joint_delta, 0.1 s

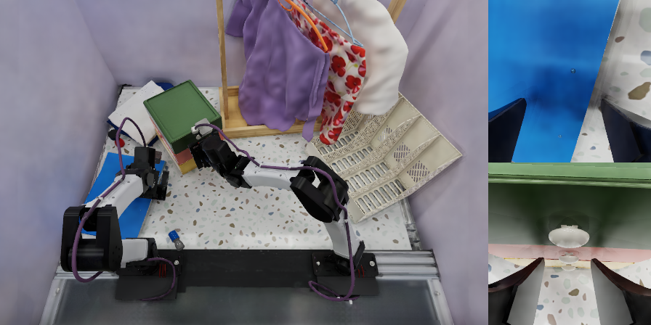R joints 57 120 81 16 19 7, 361 157 120, 75 55 -37, 59 -81 0, 55. L joints 0 75 33 -26 -17 7, 230 357 30, 36 28 -89, 0 -95 -30, 86. Camera -167 11 968, 49 0 -87, 0 -100 0

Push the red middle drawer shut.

R507478466518502496501 L516524519490503511501
